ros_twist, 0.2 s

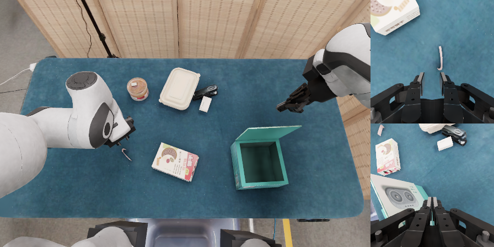R 475 -282 237, -5 47 -88, 85 -45 -29, 1. L 367 253 103, -11 -3 -99, -70 71 6, 26. Camera 148 10 847, 37 2 -93, 8 -100 1

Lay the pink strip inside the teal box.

right_twist: {linear: {x: 0.000, y: 0.000, z: 0.000}, angular: {x: 0.00, y: 0.00, z: 0.00}}
right_gripper: {position: 0.000}
left_twist: {linear: {x: -0.015, y: 0.022, z: -0.020}, angular: {x: 0.02, y: 0.01, z: 0.02}}
left_gripper: {position: 0.026}
